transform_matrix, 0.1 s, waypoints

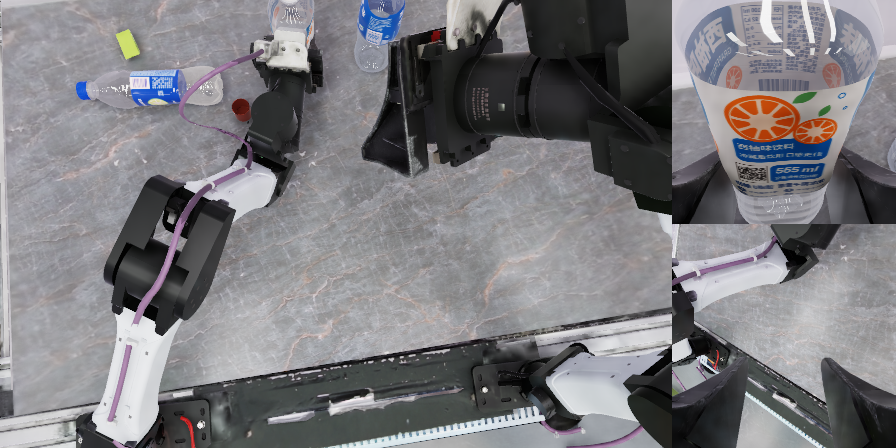R 305 -69 346, 41 58 -71, 38 -81 -44, 55. L 589 16 68, 98 -20 8, -20 -98 -1, 53. Camera 157 11 741, 17 -4 -98, -11 -99 2
right matrix: 0.830 0.379 0.410 0.305 0.087 -0.813 0.575 -0.069 0.551 -0.442 -0.708 0.346; gripper: 0.055
left matrix: -0.083 -0.197 0.977 0.589 0.011 -0.980 -0.197 0.016 0.997 -0.005 0.083 0.068; gripper: 0.053

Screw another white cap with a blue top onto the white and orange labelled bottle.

right matrix: 0.827 0.377 0.416 0.304 0.082 -0.815 0.574 -0.069 0.556 -0.440 -0.705 0.347; gripper: 0.054
left matrix: -0.068 -0.192 0.979 0.589 0.005 -0.981 -0.192 0.016 0.998 -0.009 0.068 0.068; gripper: 0.085
